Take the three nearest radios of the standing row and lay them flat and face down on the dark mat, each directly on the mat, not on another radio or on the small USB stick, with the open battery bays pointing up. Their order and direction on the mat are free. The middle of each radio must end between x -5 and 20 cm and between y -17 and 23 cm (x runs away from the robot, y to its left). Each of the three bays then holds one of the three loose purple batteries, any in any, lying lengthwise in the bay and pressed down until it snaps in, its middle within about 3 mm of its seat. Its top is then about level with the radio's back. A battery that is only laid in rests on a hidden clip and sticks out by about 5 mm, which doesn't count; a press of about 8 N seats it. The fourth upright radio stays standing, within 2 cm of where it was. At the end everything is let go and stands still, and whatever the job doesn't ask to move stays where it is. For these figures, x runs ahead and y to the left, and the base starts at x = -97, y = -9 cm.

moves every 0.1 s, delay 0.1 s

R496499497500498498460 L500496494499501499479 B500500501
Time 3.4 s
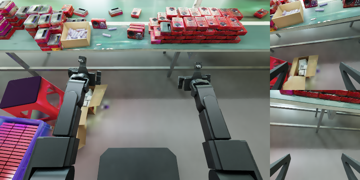C560 R580632346510555583599485498099e585605229 L444624350492550586598518499100e436604230

R493499494500497497460 L498491488499502499479
R484497489501494494474 L498481479500504498490
R478498484501492491494 L493479470498505498500
R478499483501492492500 L489477472499504500500
R478496484501491493500 L491473474500504499500
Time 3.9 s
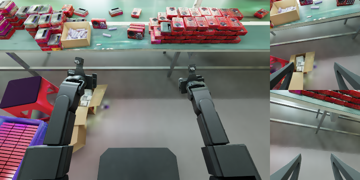C560 R572631342508554584597475507057e585605226 L445618340499555584599514491078e432603224

R477494484502491491500 L495473472499504498500
R478494484502491491500 L493473470499504499500
R477497482501491492500 L494473471499505498500
R479495483501490490500 L493472471499505499500
R478496483501490491500 L493474471499505499500
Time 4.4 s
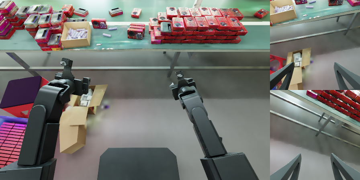C560 R559628335503551586589460521057e586605220 L444607326510559580598508482078e425600213

R478495483502491491500 L494474471499505499500
R477496482501491491500 L494474470499505499500
R477496482501491492500 L495474471499505500500
R478495482501490491500 L495475470499505500500
R477496481501490490500 L496474470499505499500
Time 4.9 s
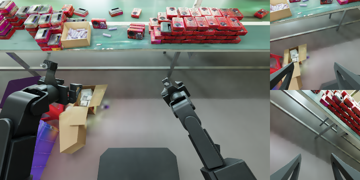C560 R548626327498549587577445533057e587604218 L443597311521562575596502472078e417594203

R478496483501491491500 L495477473499504500500
R474497481501490491500 L496481481500503500500
R473495480502488489500 L497486486500503500500
R479498482500491493500 L497491490
R479497482501492493500 L497495495
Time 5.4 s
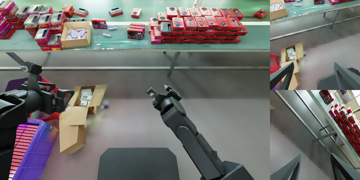C560 R535623319491548587561433543057e588604217 L442590302525564573595500467078e412589197

R475495481502490489500 L499497498
R477497482500490493500 L500497499
R478497482500491493500 L500497499
R477497480501490489500 L500497499
R477496484501491493500 L499498499
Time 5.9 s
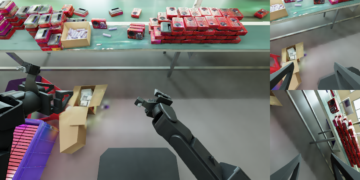C560 R523622311486548587540423549057e588604218 L442589301525564573594500467078e411588196

R478494485502491493500
R477494485502490490500
R476493486501490493500
R482492491502493495500
R485493493502494495500
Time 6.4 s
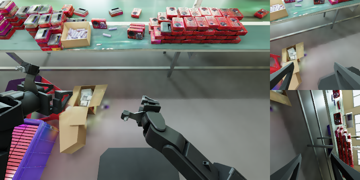C560 R513620304481549585521417553057e587604220 L442589301525564573594501467078e411588196

R486495492501495496500
R488494495502496498500
R488494496502496499500
R490496497501497498500
R493496499
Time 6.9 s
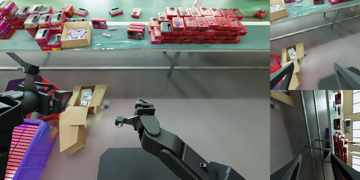C560 R508620300479550584511416553057e586605222 L442589301525564573594501467078e411588196

R493495499501498500500 Le505504501
R493495497501497499500 Le505504501
R492495497501497498500
R493495498
R494495500 L501501501
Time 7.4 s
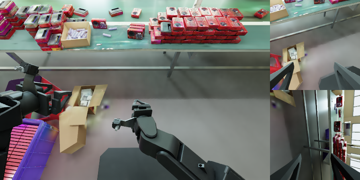C560 R506619299478550584507415553057e585605223 L442589301525564573594501467078e411588196

R497497500 L501501500
R498497501
R498497501
R499497501
R498497501
R499498500
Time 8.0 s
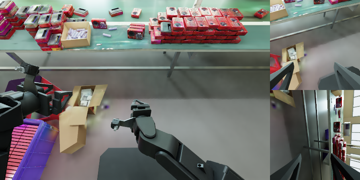C560 R505618299478550584507415553057e585605224 L442589301525564573594501467078e412589196

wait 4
B505500501
B510500500
B515501500
B518501500
B520501500
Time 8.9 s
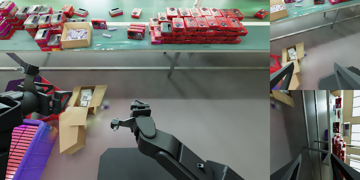C560 R505618300478550584507415553057e585605225 L442589302525564573594501467078e412589197

B520501500
B520501500
B520502500
B520502500
B520502500
